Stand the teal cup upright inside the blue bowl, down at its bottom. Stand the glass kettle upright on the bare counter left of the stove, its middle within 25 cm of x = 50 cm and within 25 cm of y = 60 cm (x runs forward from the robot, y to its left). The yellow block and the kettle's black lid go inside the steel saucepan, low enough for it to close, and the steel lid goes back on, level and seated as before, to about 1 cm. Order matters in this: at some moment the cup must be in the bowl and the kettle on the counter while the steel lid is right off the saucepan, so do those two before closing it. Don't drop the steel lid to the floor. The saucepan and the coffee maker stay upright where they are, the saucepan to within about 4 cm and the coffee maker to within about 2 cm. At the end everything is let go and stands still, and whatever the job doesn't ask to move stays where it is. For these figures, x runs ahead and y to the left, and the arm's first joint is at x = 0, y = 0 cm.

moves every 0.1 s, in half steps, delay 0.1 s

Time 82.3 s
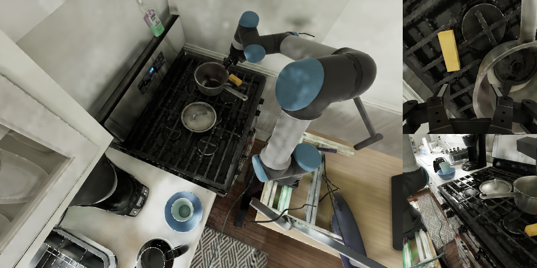C565 R546700447488598513422499437050

R596510467506474503500
R562506478504482500500
R535502487504490500500
R519500494
R510498497
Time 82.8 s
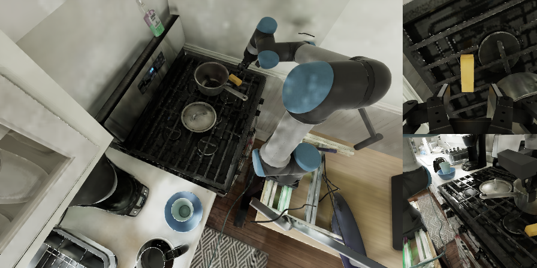C565 R557702443486598514429500429050

R504496498
R504496500
R502496500
hold
hold
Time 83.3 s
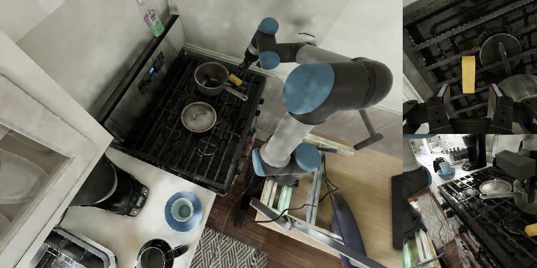C565 R558701443486598515430500429050

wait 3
R495532508
R488592517
R486622521
R486610517
R489582509
R494550503
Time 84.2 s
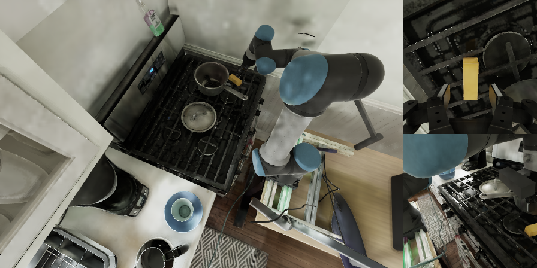C565 R557713446485598515430501429050

R496528500
R498516498
R498510498
R498508498
R498504500
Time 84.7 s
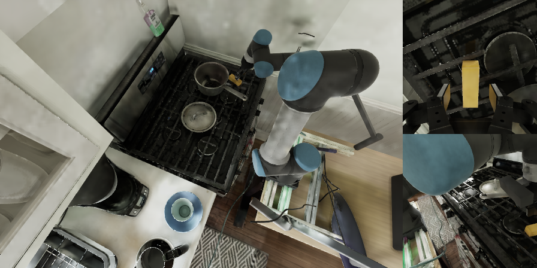C565 R557716446485598515430500429050

hold
hold
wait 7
R500510502
R498522504
R495534506
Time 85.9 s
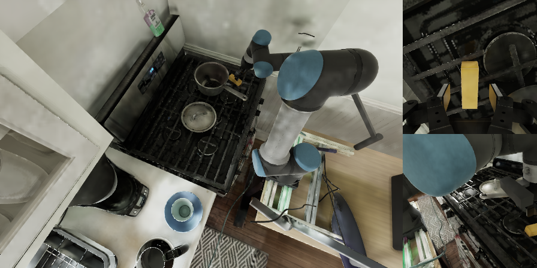C565 R556717446485598515430500429050

R493544505
R492550503
R492554503
R492554501
R494548501
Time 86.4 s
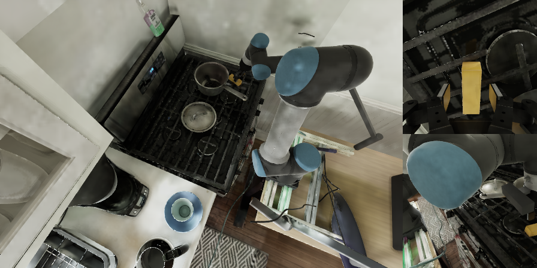C565 R555723447485598515430501429050

R494542499
R496536498
R496530498
R498522496
R498516496
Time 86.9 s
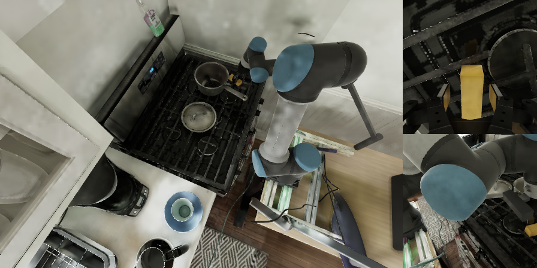C565 R555727448485598515430501429050

R499512494498500500460
R499510494498500500460
R499508494498500500460
R501508494
R500506496498500500461
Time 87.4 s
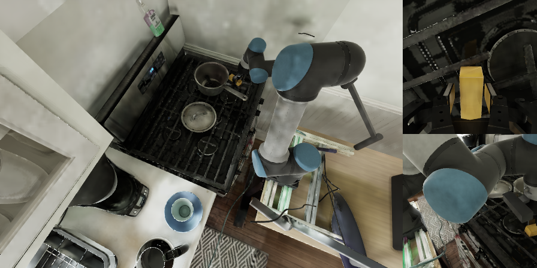C565 R554728448485598515430500429032

R500504498500500500475
R500504498498500500475
R500504498498500500475
R500504496
R500504496
R500504496
R500504496
R502498496
R502494496
R505482494
R505470492
R507460493
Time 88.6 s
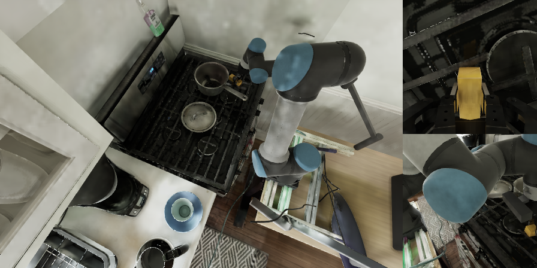C565 R554728447485598514430500429025

R509450495
R510446497
R510442499
R510444501
R508444501
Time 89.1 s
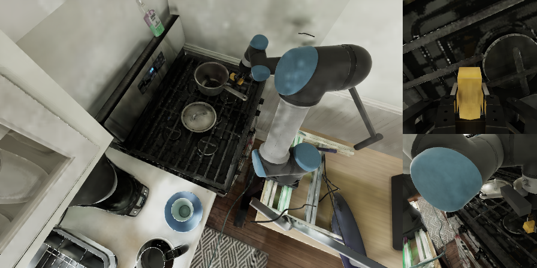C565 R555722445486598513430499429025

R508442501
R508442501
R510440501
R510438499
R510438499
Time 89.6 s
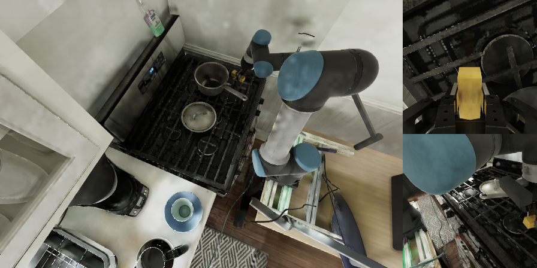C565 R557715444486598513430499429025

R508442501
R508442501
R508442501
R508440499
R508440499
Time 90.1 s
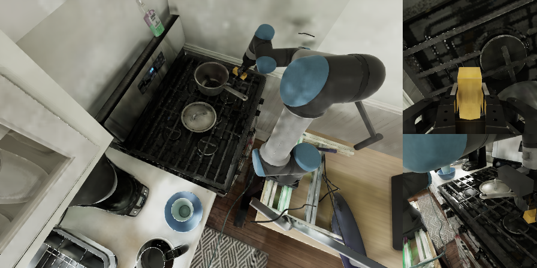C565 R557709443486598513430499429025

R510438499
R510438499
R508442499
R506454501
R504466502
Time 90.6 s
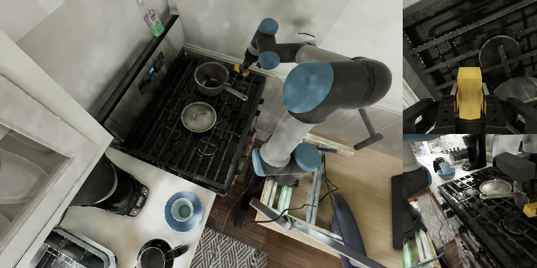C565 R559702442486598513430499429025

R504474504
R504480504
R502484504
R502490504
R500496502
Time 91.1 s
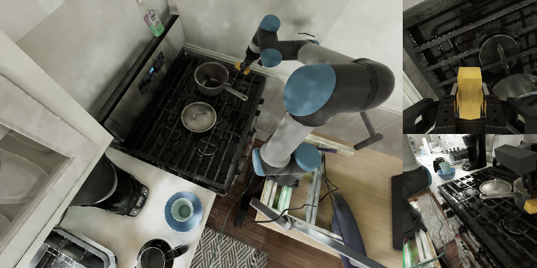C565 R559699443486598514430500429025

hold
hold
R500504500
R500504500
R500504500
R500504500
R500504500
R500504498
R500504498
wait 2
R452498501500490500490
R340486496500470500490
R229476481500450500490
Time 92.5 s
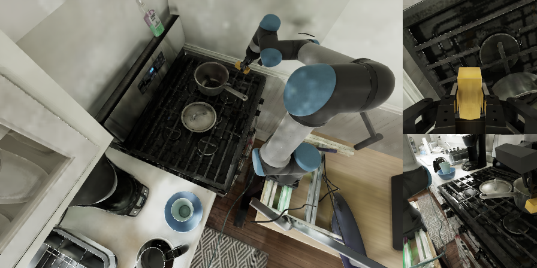C565 R557698443485598514431500428025

R251476481500454500490
R254478467500456500490
R330484473500470500490
R390490479502480500490
R439492488502490500490
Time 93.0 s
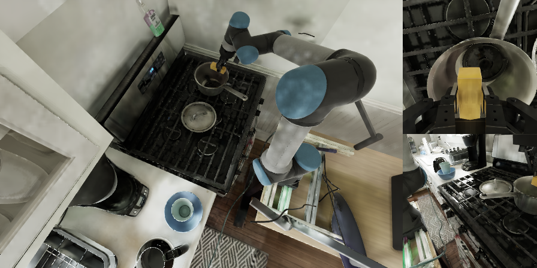C565 R522696440482598510449500414025

R468494495
R486494499
R492494501
R496496502
R498496502
